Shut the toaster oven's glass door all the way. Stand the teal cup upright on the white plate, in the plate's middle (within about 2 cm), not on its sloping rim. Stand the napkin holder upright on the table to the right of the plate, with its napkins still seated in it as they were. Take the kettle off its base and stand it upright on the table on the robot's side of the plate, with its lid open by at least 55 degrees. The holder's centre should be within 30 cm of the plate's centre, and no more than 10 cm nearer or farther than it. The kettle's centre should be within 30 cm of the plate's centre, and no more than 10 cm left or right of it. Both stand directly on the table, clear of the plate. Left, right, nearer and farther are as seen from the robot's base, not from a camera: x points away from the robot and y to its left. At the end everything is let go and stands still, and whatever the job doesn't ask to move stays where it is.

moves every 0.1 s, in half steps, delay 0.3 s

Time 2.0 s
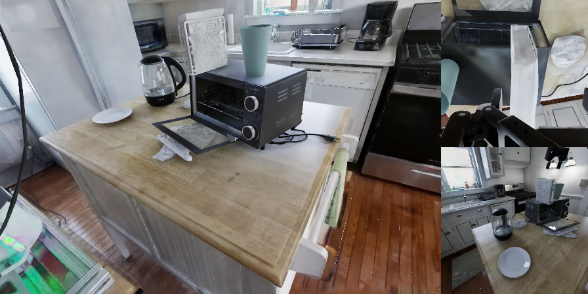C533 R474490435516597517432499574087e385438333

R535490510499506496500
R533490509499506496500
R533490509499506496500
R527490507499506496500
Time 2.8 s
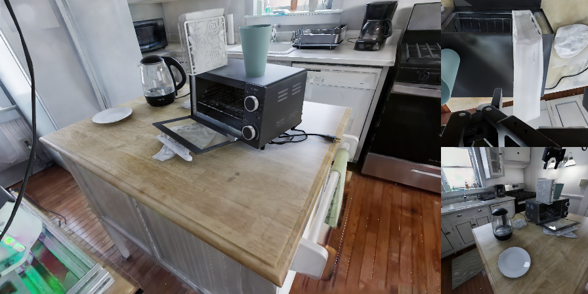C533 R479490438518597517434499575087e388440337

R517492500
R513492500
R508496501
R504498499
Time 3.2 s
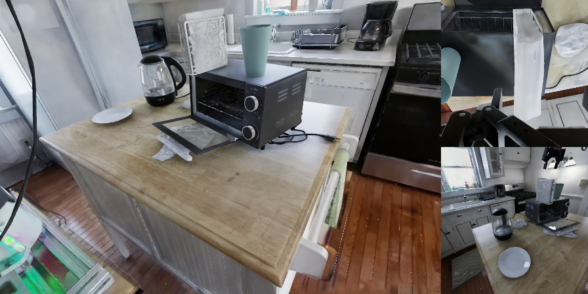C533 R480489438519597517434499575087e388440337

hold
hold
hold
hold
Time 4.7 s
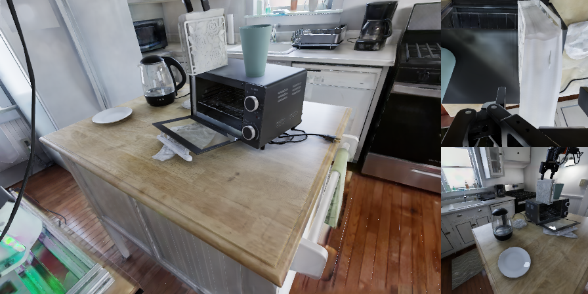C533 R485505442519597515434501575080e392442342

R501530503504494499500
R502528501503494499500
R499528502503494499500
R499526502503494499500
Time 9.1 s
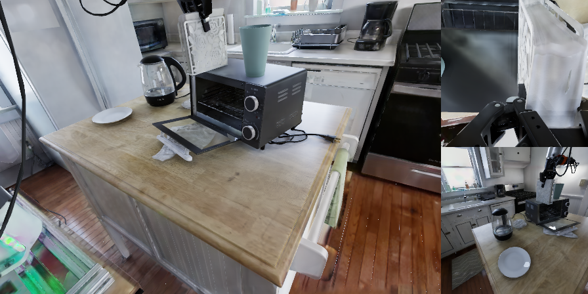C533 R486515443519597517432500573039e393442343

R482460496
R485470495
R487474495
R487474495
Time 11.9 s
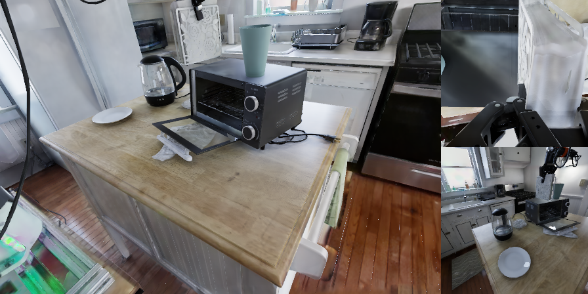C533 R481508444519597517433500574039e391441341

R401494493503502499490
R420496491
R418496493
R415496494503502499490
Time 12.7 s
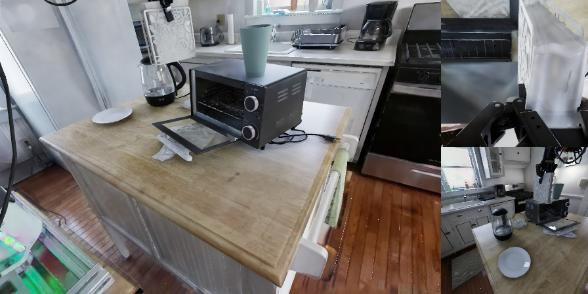C533 R457507447518597516435500576039e382438334

R410514498503504497490
R427510496
R429520497
R430530495
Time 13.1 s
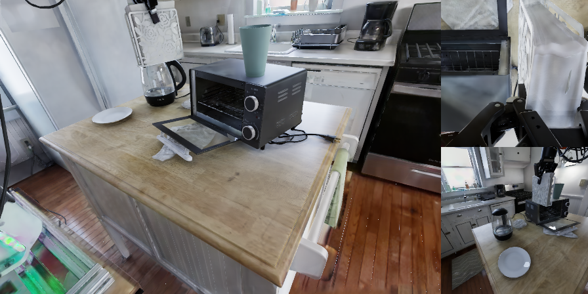C533 R445508448519597516436500576039e378437331

R423542496503502499490
R438532495
R444542495
R451552496
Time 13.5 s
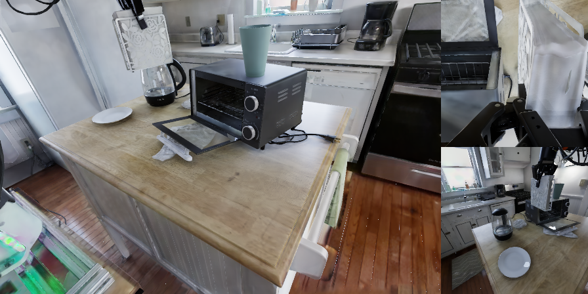C533 R433512449519597515437500577039e375437328

R449566495
R460552494
R464558494503502499490
R472566495
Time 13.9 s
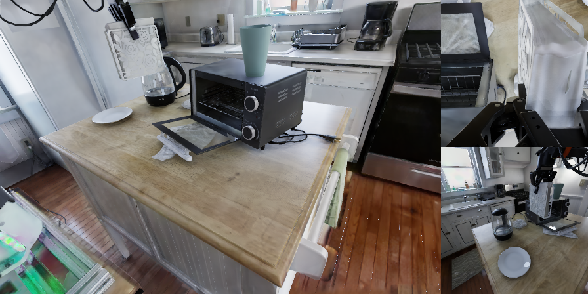C533 R426519450519597515437500578039e374437328

R473578497
R479562499
R480570502
R482574504
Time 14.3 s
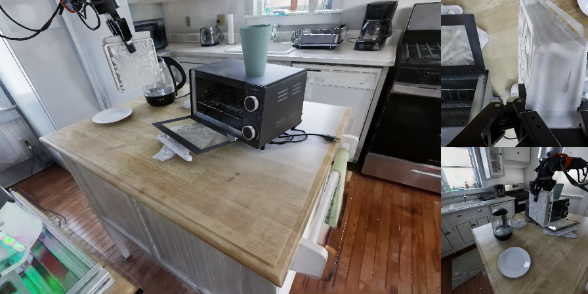C533 R421528449520597515438500578039e373437328

R480586504
R482568502
R482572504
R483572505
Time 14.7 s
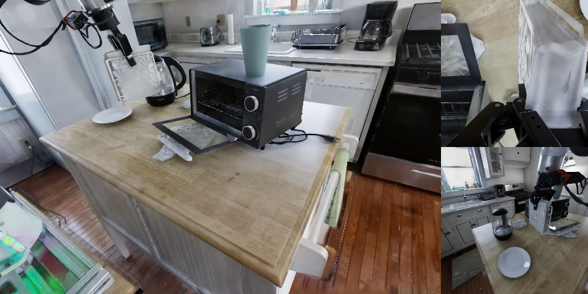C533 R419539449520597515438500578039e374437331

R483576505
R486558504
R489552502
R490544503
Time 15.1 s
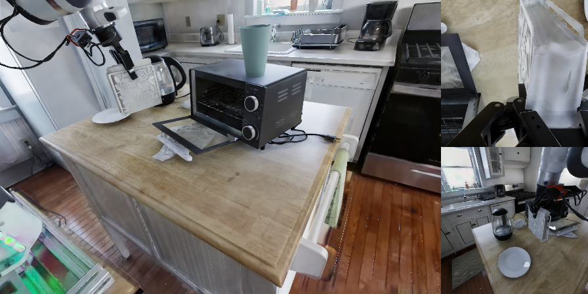C533 R417550449520597515438500578039e376438335

R492540504
R493536502
R495532502
R496526501
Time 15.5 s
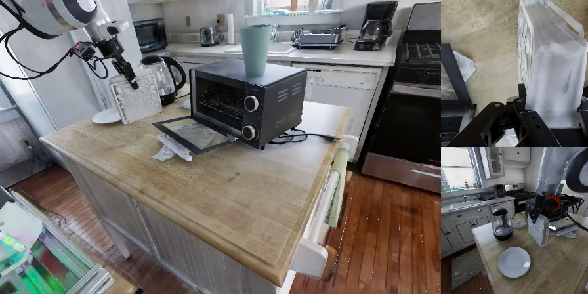C533 R416559449520597515438500578039e378439339

R497522501
R498520499
R498520499
R500522500
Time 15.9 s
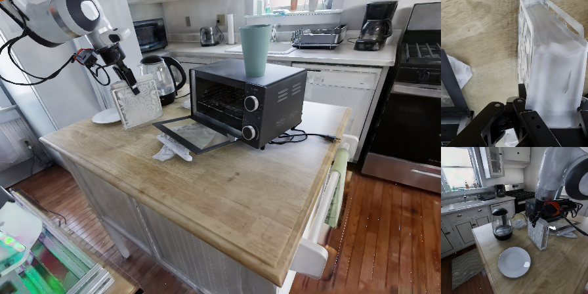C533 R415563450520597515438500578039e380440341

R500516500
R501510498
R503506499
R503502499
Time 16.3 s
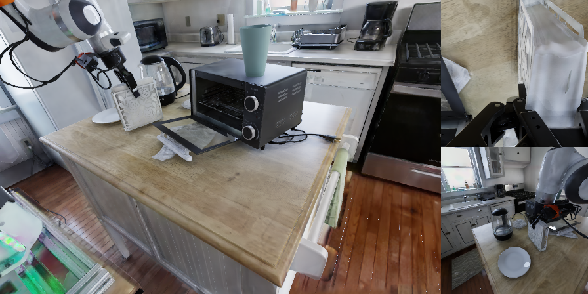C533 R415566450520597515437500578039e381440343

R503502499
R503502499
R503502497
R503502497
R501502496
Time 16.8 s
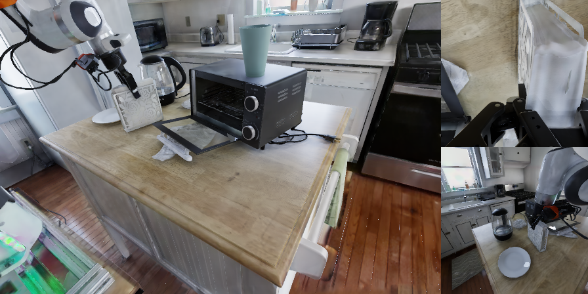C533 R414567450520597516438500578039e381440344

R499502496
R499502496
R499502496
R499502496
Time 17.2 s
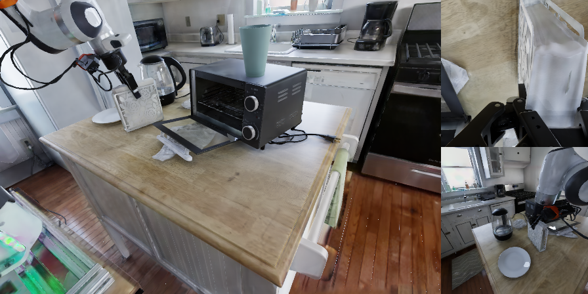C533 R415567450520597516438500578039e381440344

R499502496
R499502496498502499538
R499502496498502499538
R499502496498502499538
R497502497498500499531
R496500499500500500523
R496500499500500500514
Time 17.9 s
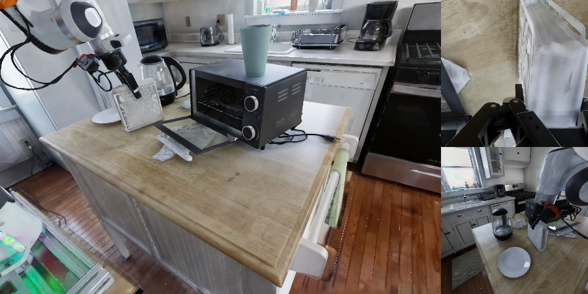C533 R415567450520597516438500579050e381440344

R498500499500500500506
hold
hold
hold
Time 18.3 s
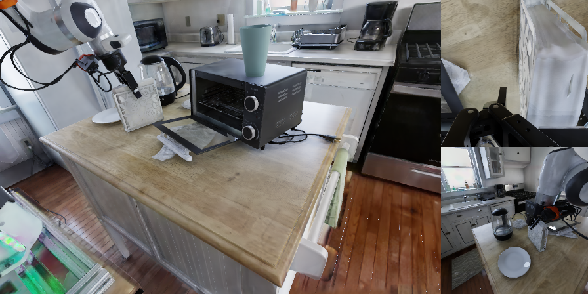C533 R415567450520597516438500579077e381440343

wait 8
R471466479
R445434458
R421404436
R404386418
R439414402499498504483
R478450393501496504483
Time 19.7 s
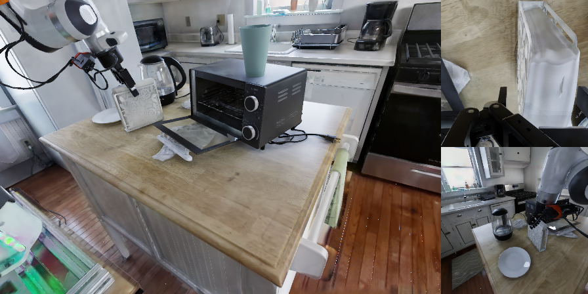C533 R412563448521596517438500578077e378439339

R511484402501494504485
R535514413502494507475
R547530427504492508481
R555538439507490509483
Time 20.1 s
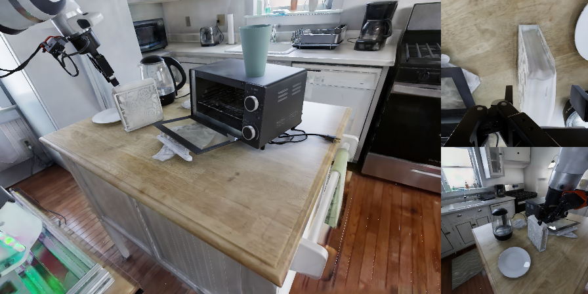C533 R404551437521596518438499579063e369436322

R545532456506492506492
R545536461506492506483
R547542461507492505483
R554550460509492505485
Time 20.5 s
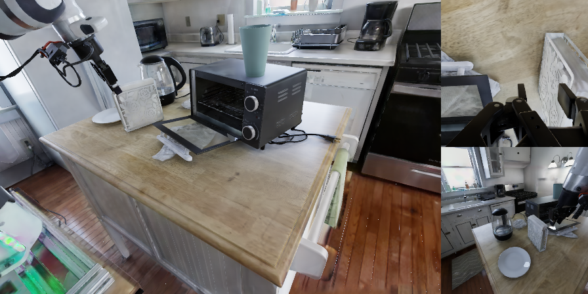C533 R411555425519596520437496577041e368436314

R556564462509494503483
R554576468508494503489
R546578478506496500491
R541588487504496499494
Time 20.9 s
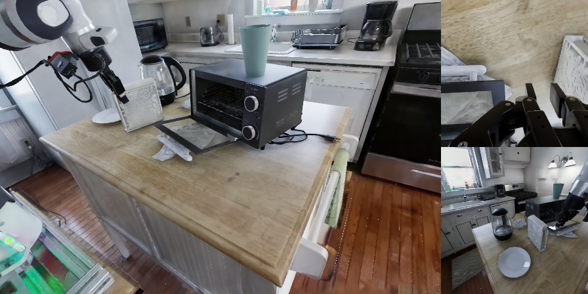C533 R418562418516596524435492575021e370436314

R538594494503496499494
R534586499
R535592502501498496495
R539598503501498496495
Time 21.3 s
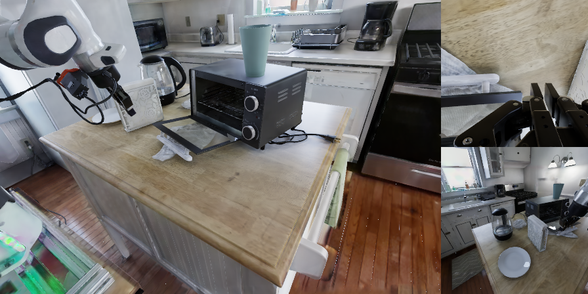C533 R422571414516595528434489574008e374436319

R535588504
R539576516
R546558531499500496500
R554534544500498494500
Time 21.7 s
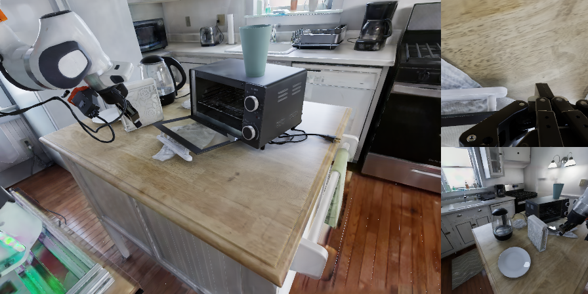C533 R425582412516594529433489573001e381437331

R559516548500498494499
R553492542500498494499
R546470533502498494499
R541454523502498494499
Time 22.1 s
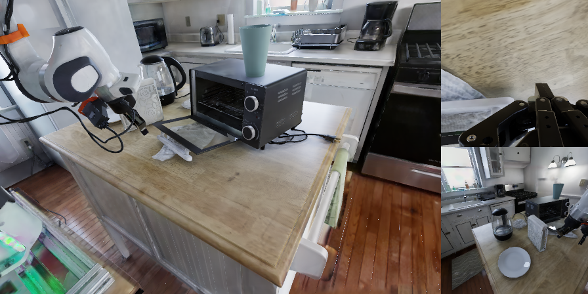C533 R429589414517594530434489574001e386440341

R537442515502498494499
R544424520505498493499
R554406527506498489499
R563392537508498488499
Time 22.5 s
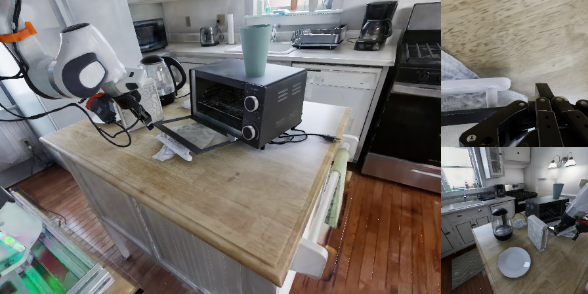C533 R432586419519593531433489574001e386440341

R572384542508498488499
R582386552508500488499
R587392556508500488499
R592404558506500489499
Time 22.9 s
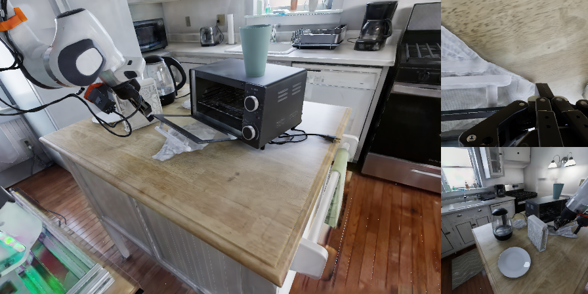C533 R435577421521592534432489573001e384438334

R592416558503500491499
R594432558503500492499
R593442562503500492499
R576462550
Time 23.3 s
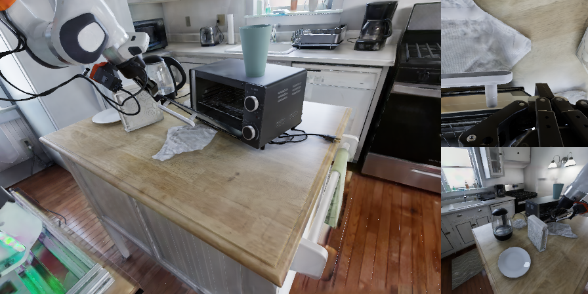C533 R444562428526589538432488572001e381437328

R575478553
R573488557
R563496550
R563502551496498499499
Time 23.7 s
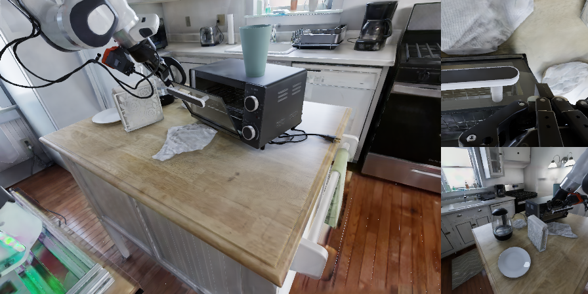C533 R453553434529586541432488572001e382437329

R557508549
R555512549
R544514539494498500499
R541514535494498500499
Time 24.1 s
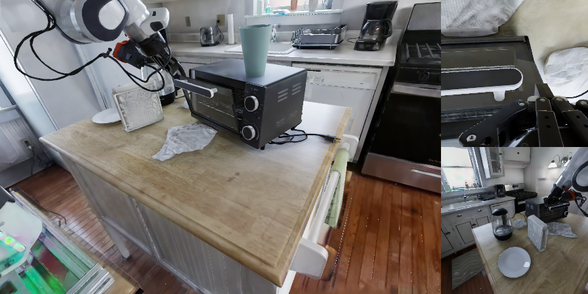C533 R460550439530586542432489573001e384438334

R538512532494498500499
R534512529496498501499
R533512528495498502499
R531512526495496502499
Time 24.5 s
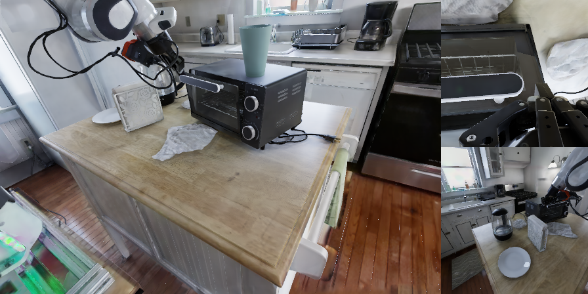C533 R465550444531586541432490573001e386440338

R531512526495496502499
R531512526496498501499
R528512523
R524514517
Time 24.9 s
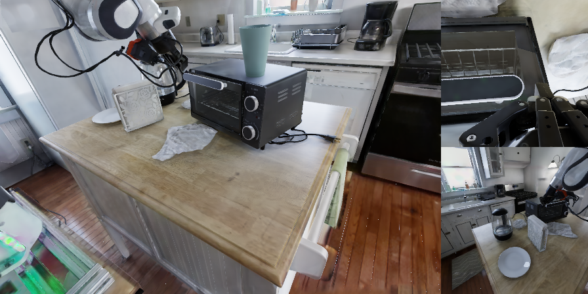C533 R467550446531586541432490573001e387440340

R519514513495498502499
R518512510495498502499
R516512510495498502499
R516512510
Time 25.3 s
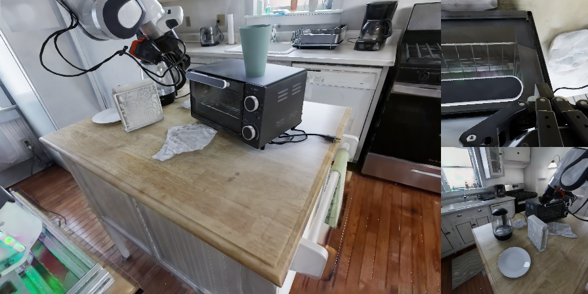C533 R469550447532585541432490573001e388441342

R514512509
R510510508
R506506506
R508502507
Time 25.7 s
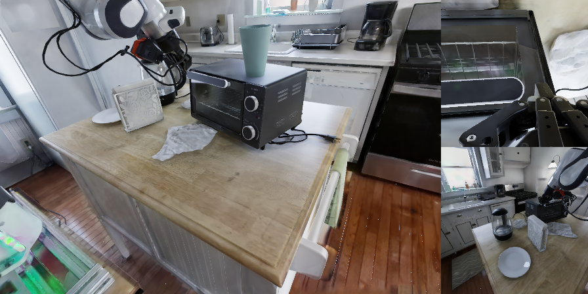C533 R470551448531587540432491573001e389441343

R508500507
R508500507
R508500507
R508500507
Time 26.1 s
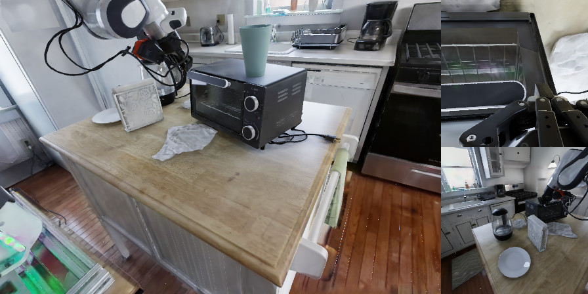C533 R470552448530587539432491573001e389442344

R508500507
R508500507
R508500507
R508500507
R492468497
R477434488
R461402478
R446378466
R446368447501506504499
R452368432497510508499
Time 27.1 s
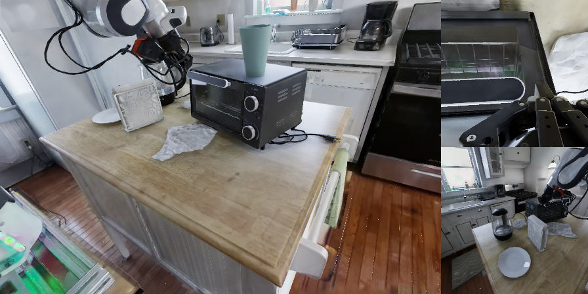C533 R470549448530587539431491572001e388441342

R488380418495518513514
R523390409492526516512
R561402405491532520519
R579412407490536522510
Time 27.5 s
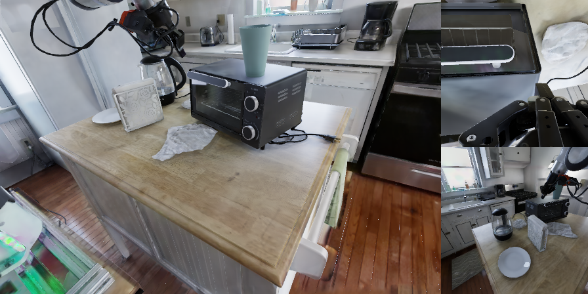C533 R466528443529588538433490574003e383437330

R587418416490538524517
R588422423491538525509
R581436437493532521515
R580450447492528518508
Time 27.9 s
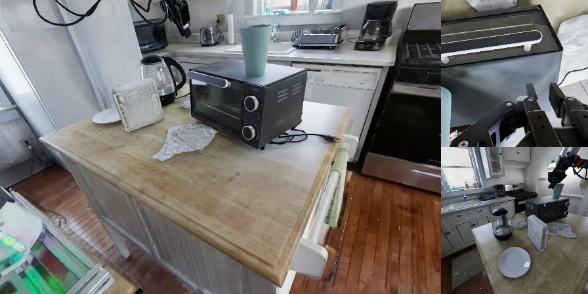C533 R476515431526592531444488582022e381437324

R575462454492524516507
R552478472494518513500
R554482472495516509505
R559482465495514509505
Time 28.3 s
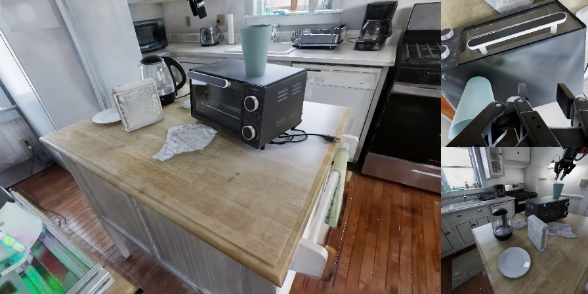C533 R490503419520595524459486590038e384437326

R569478454495514509505
R555484464497510508500
R560488462498506506500
R564494461498504506500
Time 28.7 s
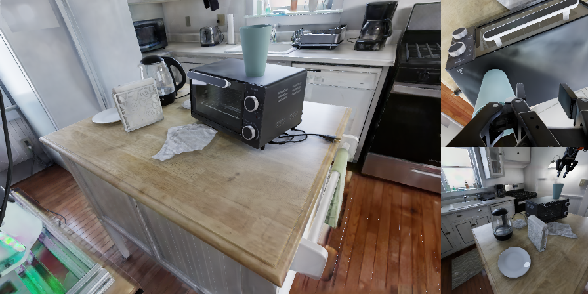C533 R497500416518596521464487592043e388438330

R570496457497504503500
R559498463
R552500467
R543500473
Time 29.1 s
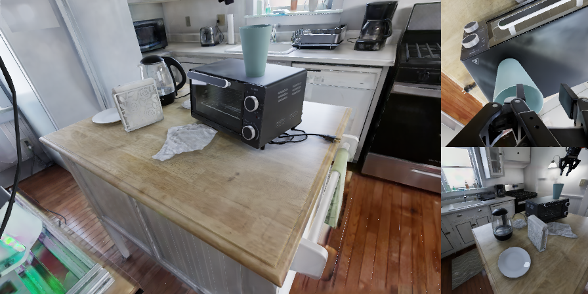C533 R506498410516597520467486593043e393440334

R538498475
R534498476
R529498476
R524498479
